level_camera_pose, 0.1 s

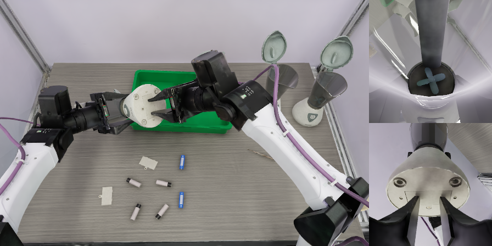R -66 538 361, -70 62 36, 22 66 -72, 28. L -145 595 394, 74 37 56, -21 -67 71, 61. Camera 850, 0 86 50, 100 -1 0
R484634340430562536522566428028 L464649349574537556479433571061

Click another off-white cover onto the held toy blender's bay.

R479638343430562535522566428028 L463649349573538557479433571021
